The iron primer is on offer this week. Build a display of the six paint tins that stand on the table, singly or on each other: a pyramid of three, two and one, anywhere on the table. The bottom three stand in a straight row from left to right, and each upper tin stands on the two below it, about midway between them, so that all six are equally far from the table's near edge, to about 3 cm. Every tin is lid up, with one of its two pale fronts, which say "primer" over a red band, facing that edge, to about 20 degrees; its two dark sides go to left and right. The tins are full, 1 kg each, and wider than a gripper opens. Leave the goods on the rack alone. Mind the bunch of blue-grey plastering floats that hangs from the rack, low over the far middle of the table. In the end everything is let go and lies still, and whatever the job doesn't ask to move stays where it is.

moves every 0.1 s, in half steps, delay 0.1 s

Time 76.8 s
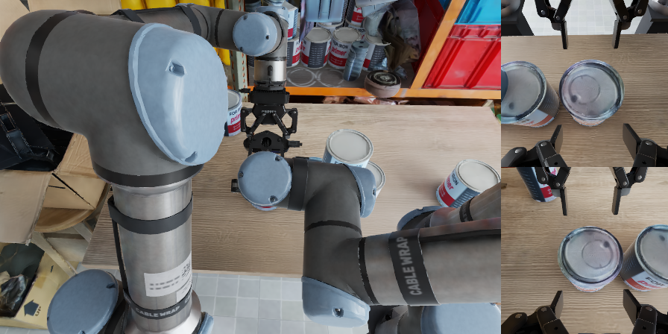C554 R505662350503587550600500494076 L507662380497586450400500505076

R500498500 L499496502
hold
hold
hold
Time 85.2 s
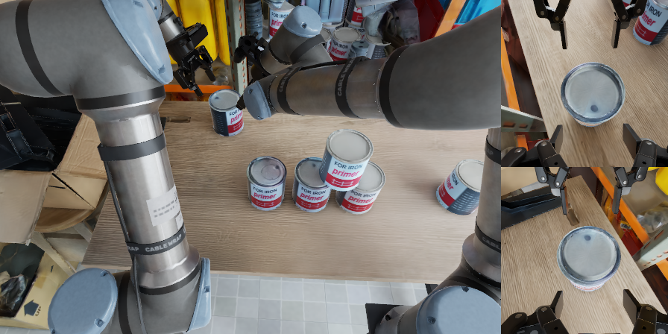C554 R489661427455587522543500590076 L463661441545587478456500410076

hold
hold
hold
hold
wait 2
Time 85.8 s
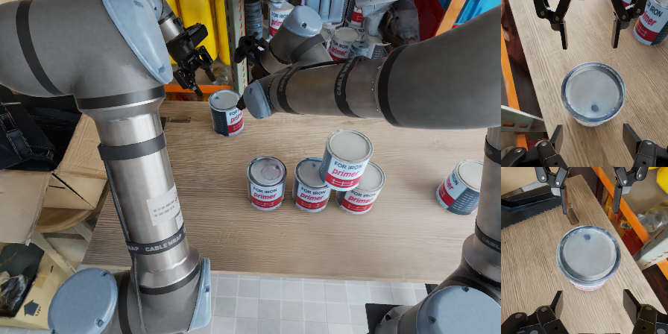C554 R490661427455587521543500590076 L463661441545587478456500410076

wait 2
R494510499 L502512496
R489520499 L501522494
R485532499 L503532490
R487528500 L503530490
R487534500 L504534491
R488536501 L508538493
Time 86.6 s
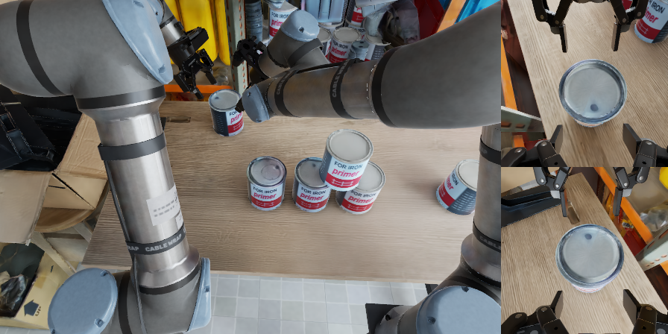C554 R488664428455587521543500590076 L463664440545587479456500410076

R488540503 L511542492
R488544503 L512546493
R487546505 L513548491
R489544504 L512544493
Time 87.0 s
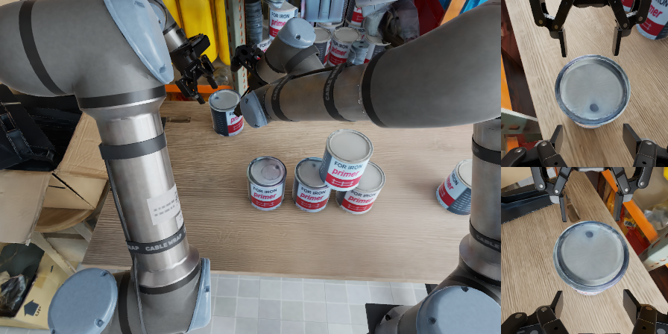C554 R487669428455587521543500590076 L464669440545587479456501410076

R487536505 L515536492
R484526506 L519526489
R483516507 L519516489
R480506508 L519508489
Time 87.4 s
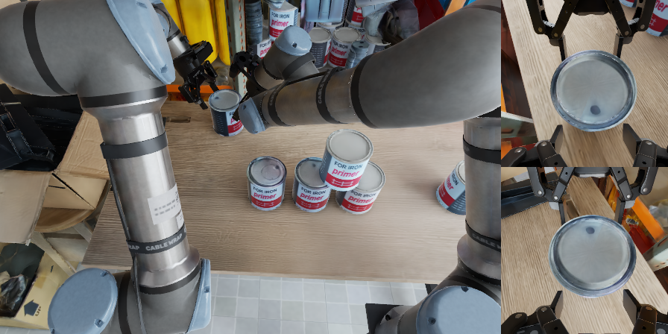C554 R485673428455587521543500590076 L465673439545587479456500410076

R483500507 L518504491
R484498506 L516502490
R487496505502500501500 L515498492
R488494503 L514498494498500499500
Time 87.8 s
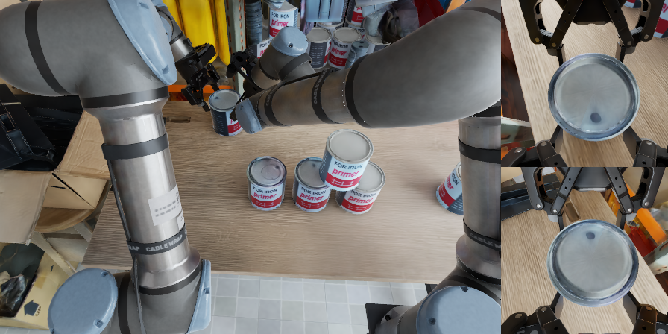C554 R483674429455587521543500590076 L467674438545587478456500410076

R490490502 L512496495
R488486501503500504500 L512492495
R488482501 L513488495
R488478501 L513484495
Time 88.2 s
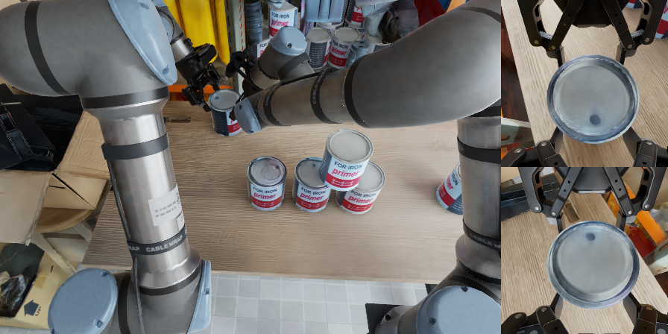C554 R483674430455587521543500590076 L468674438545587478457500410076

R488470501 L514478494
R488462501 L514472494
R488454501 L514466494
R488448501 L514460494
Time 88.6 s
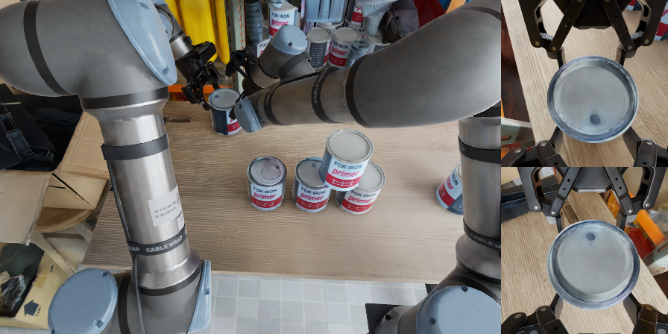C554 R483672430455587522544500590076 L468672438545587478457500410076

R488442501 L514454494
R487438500 L516450494
R487446500 L516458494
R487456500 L516470494
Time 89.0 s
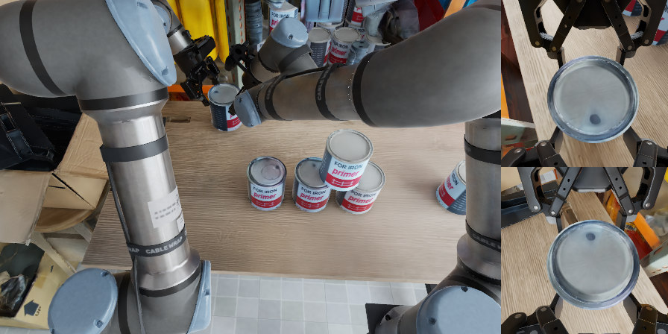C554 R483668430455587522544500590076 L468668438545587478457500410076

R487468500 L514480494
R486476502 L514488494
R486480502 L514492494
R486482502 L514494494
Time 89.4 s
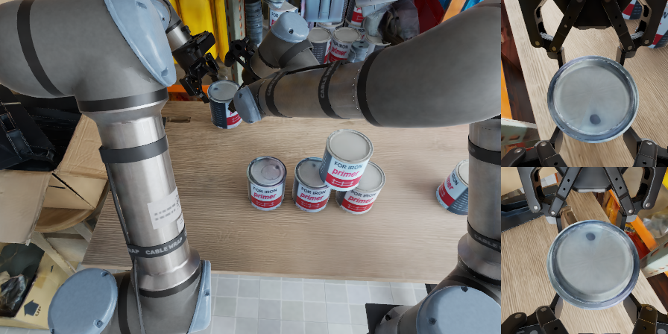C554 R483665429455587522544500590076 L468665438545587478457500410076

R486482502 L514494494
R486482502 L514496494
R486482502 L514496494
R486482502 L514496494
R486482502 L514496494
R486482502 L514496494
R486482502 L514496494
R486482502 L514496494
R486482502 L514496494
R487480498 L517492493
R491476496 L519490489499504497500
R495472488503502504500 L523486485499506497500
R498470481503504504500 L527482477499508497500
R503468475503508504500 L532480471499512497500
R506466470504510502500 L536476468499514497500
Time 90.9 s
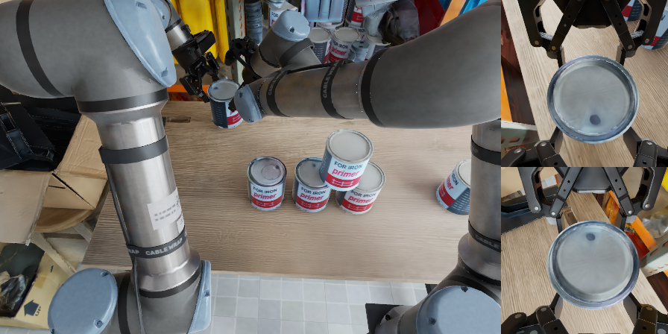C554 R484664428455587522545500589076 L468664437545586477455500410076

R508466466504512502500 L537476465498514499500
R509464464504512502500 L539476461498516499500
R510464462503514504500 L539474461498516499500
R511464463503514504500 L539474461498516499500
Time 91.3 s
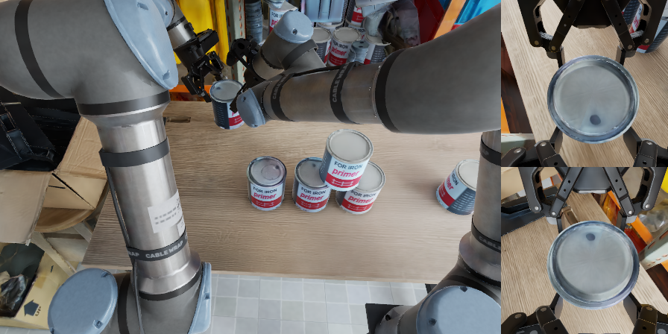C554 R486661425457587524549500587076 L471662434544586475451500413076

R511462463503514504500 L540472459498516499500
R511462463503514504500 L540472459499516497500
R511462463503514504500 L540472459499514497500
R511464463503514504500 L540472459499514497500
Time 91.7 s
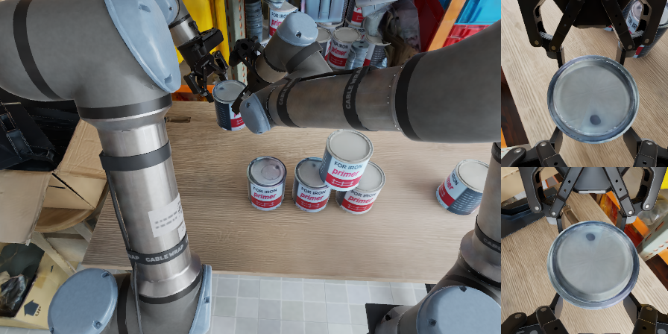C554 R488658420458587527555500584076 L474659430542586472445500416076

R511464463503514504500 L540474459498514499500
R513464464503514504500 L540474459498516499500
R513464464504514502500 L540474459498516499500
R513464464504514502500 L540474459498516499500
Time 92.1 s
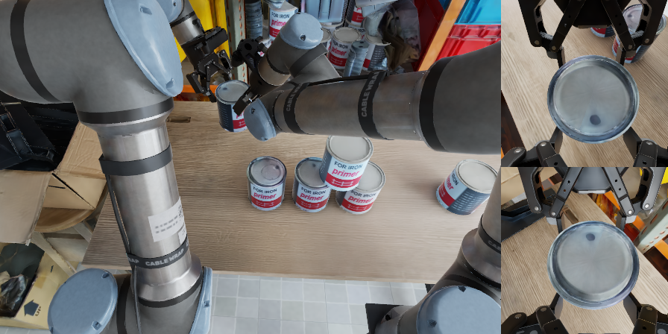C554 R491656415460587530560500580076 L477656426541586470441500420076

R513464464504514502500 L540472459498516499500
R513464464503514504500 L541472458498516499500
R514464462503514504500 L539472457498516499500
R514464462501514503500 L539474457498516499500
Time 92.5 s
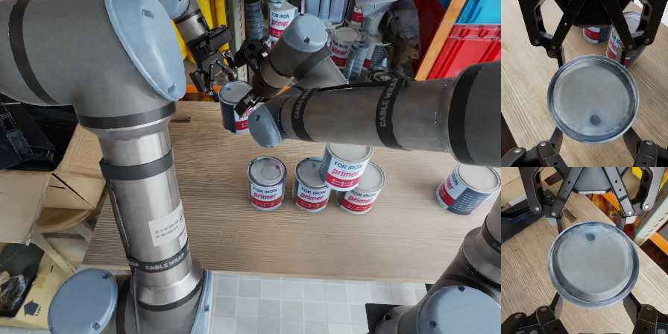C554 R493653411462586532565500576076 L480653423538586467436500423076

R514464462501514503500 L539474457498516499500
R514464462502514501500 L539474457498516499500
R513466464504514502500 L539472457499516497500
R513466464504514502500 L539472457499516497500
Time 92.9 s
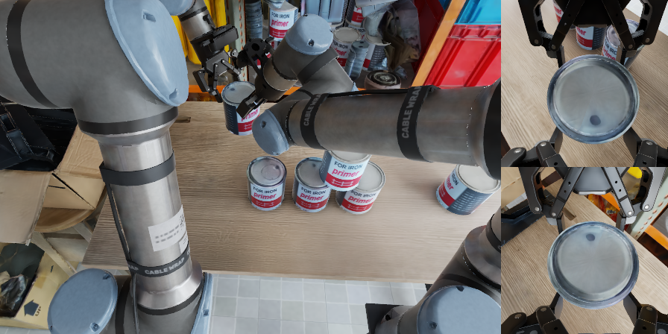C554 R496650406464587534569500572076 L483650419536586465431499428076

R516466463504514502500 L539472457498516499500
R516466463503514504500 L540472455498516499500
R516466463501514503500 L540472455498516499500
R516466463501514503500 L540472455498516499500
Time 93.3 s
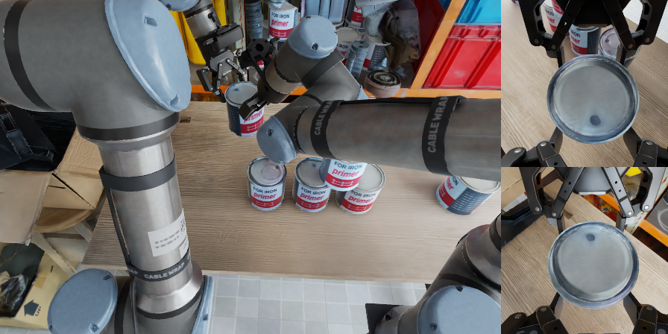C554 R498647402466586537573500568076 L486648415534586463427500432076

R515466465501514503500 L537472456498516499500
R515466465502514501500 L538472454498516499500
R516468463504514502500 L538472454498516499500
R516468463504514502500 L538472454500516500500
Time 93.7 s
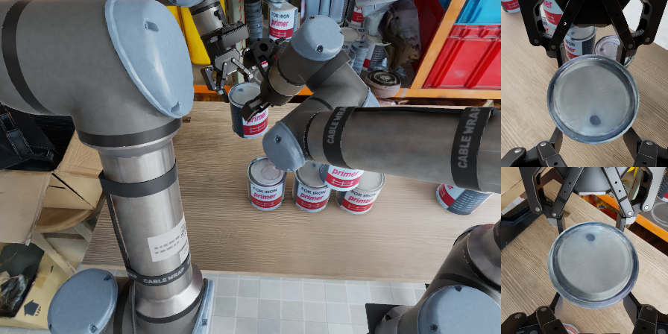C554 R500644397468587539577500563076 L490645411532586460423499437076

R516468463504516502500 L539474452498516499500
R517470461501516503500 L539476452498516499500
R518472462501516503500 L539476452498516499500
R518476462501516503500 L540480450498516499500
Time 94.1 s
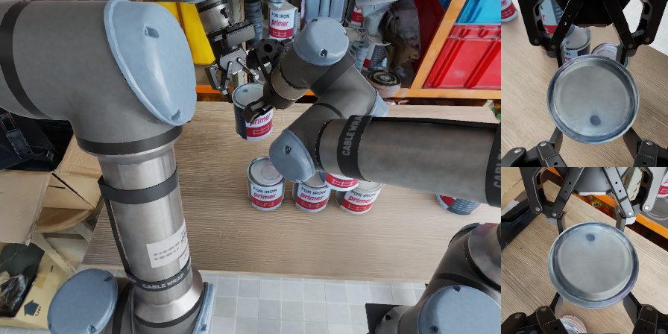C554 R503641392471587541581500558076 L493642407529586459419499442076

R518478462503516504500 L542484451498516499500
R519482460504516502500 L540486450498516499500
R519484460504518502500 L541488449498518499500
R520486459502518501500 L541490449498518499500
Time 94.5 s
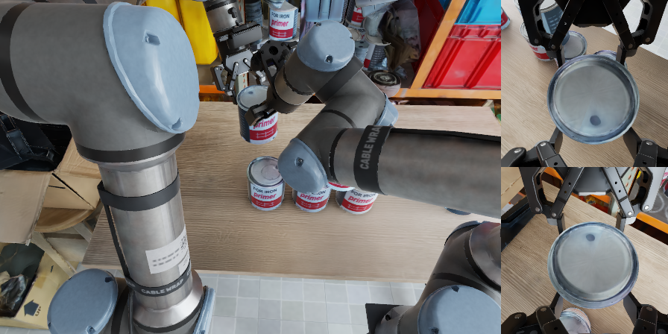C554 R505640387473586543585500553076 L496640403526586457415499447076

R519488460502518501500 L541492449498518499500
R520488459502516501500 L541492449498518499500
R519488460502516501500 L541492449498518499500
R519488460502516501500 L539492448498518499500
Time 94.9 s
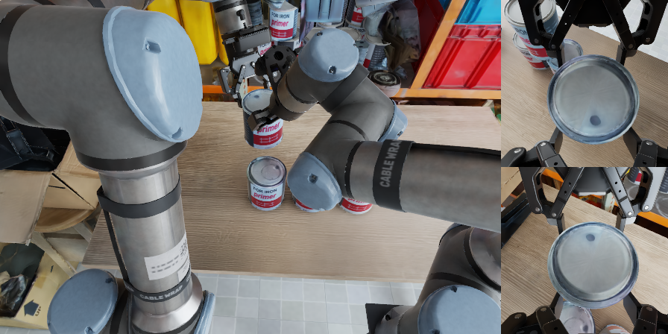C554 R508639382477586545589500546076 L500640398523586455411500453076

R519490460501516503500 L539494448498518499500
R519490460501518503500 L539494448498518499500
R521490461501518503500 L539494448498518499500
R521490461502518501500 L539492448498518499500
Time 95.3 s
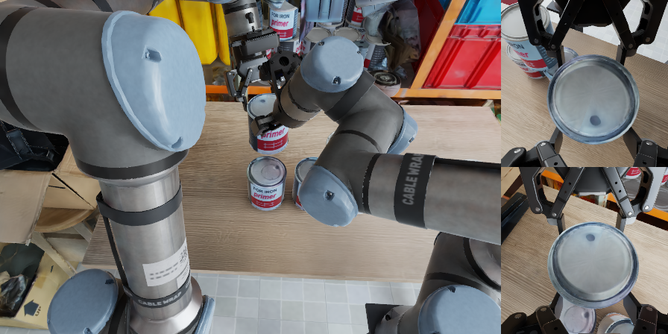C554 R511638377480587546592500540076 L504639394520586454408500460076

R521490461504516502500 L539492448498516499500
R521490461504516502500 L539492448498516499500
R521490461504516502500 L537492447498516499500
R521490461502516501500 L537492447498516499500
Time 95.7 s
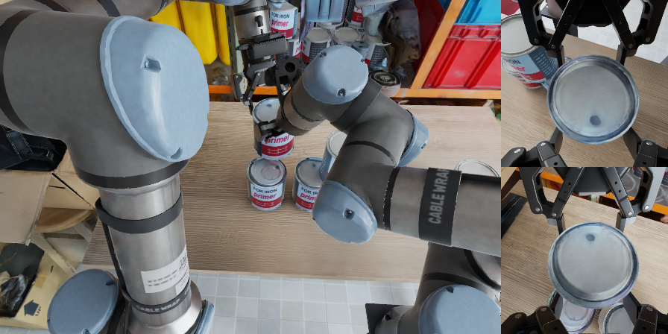C554 R513638372483586547594500534076 L508639389517586452406500466076

R521490461502518501500 L537494447498518499500
R520490463502518501500 L537494447498518499500
R520490463502518501500 L537494447498518499500
R520490463502518501500 L536492449497518501500
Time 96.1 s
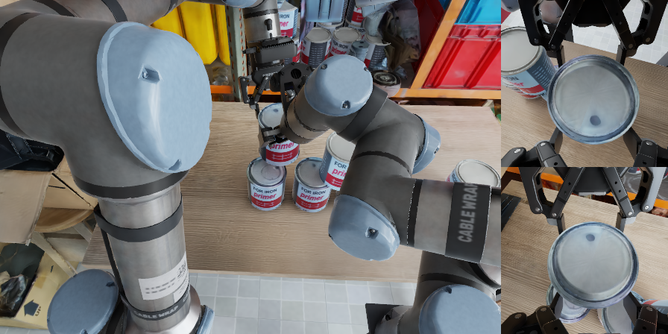C554 R516638367487587548596500527076 L511638384514586452404500473076

R520490463502516501500 L536492449497518501500
R522490464502516501500 L537492447497516501500
R522492464504516502500 L536492449498516499500
R521500466504516502500 L534502450498516499500
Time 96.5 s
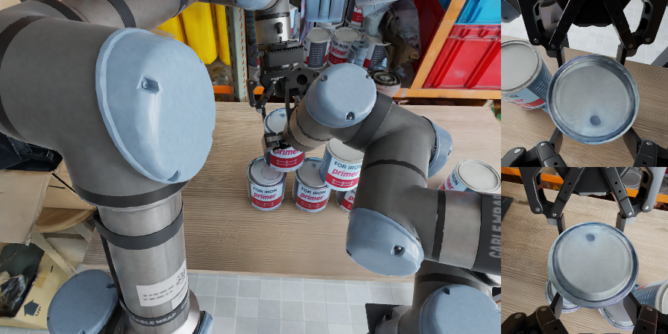C554 R518637362490587549598500520076 L515638380510586450402500480076

R518510469504516502500 L533510451498516499500
R517516470502514501500 L529518454498514499500
R512518479502510501500 L523520462498512499500
R509518487502508501500 L517520470498508499500
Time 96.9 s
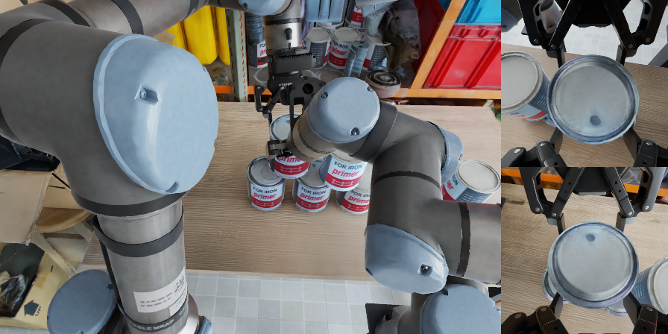C554 R521638358493586550599500514076 L519639376507586450401500486076

R505520494 L511522477
R503520499 L509524482
R501520503 L505524485
R500520504 L504524487
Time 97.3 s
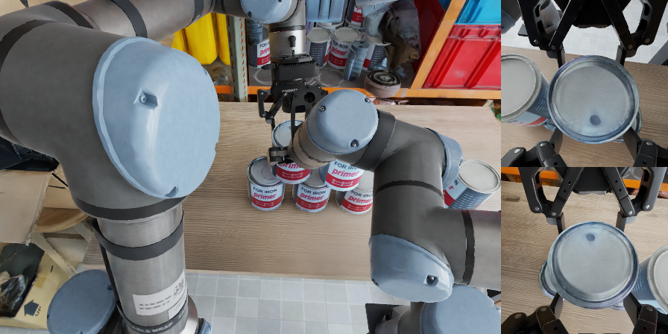C554 R522641356494587550599500512076 L520641374506587450401500488076

R499518506 L504522487
R499516506 L503520488
R499512506 L503518488
R501508507 L503514488
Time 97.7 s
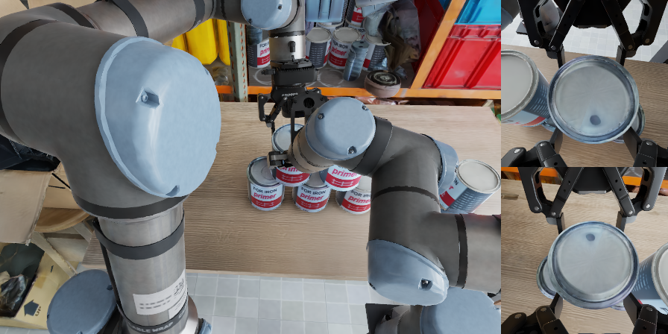C554 R522644356494587550599500512076 L520644374506587450401500488076

R501504507 L504510487
R501502507 L504508487
R500502504 L503506490
R499502502 L504504493
